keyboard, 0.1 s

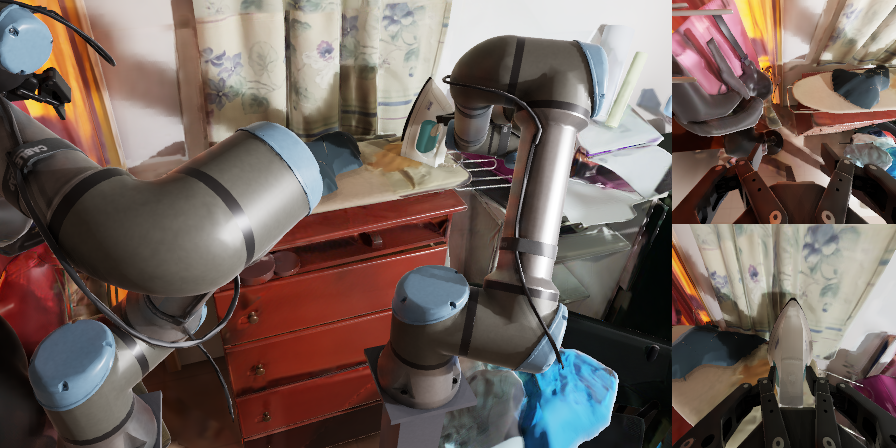R 307 660 1361, -59 43 68, 75 0 66, 49. L -515 409 833, -8 89 46, 97 -3 23, 87. Camera 817, 0 61 80, 100 0 0

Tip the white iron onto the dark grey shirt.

R> x40
